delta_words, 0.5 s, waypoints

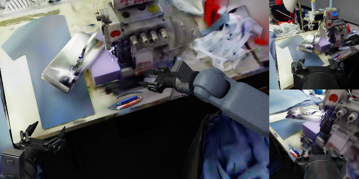R 29 1056 587, -66 62 42, 47 -10 88, 42. L -244 919 352, 16 54 83, 98 0 -19, 81. Camera 1150, 0 89 46, 100 0 0

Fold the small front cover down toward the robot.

R right 16 up 21 away 7 tipnear 3 cw 19 tipleft 1 open 21 L right 0 open 1
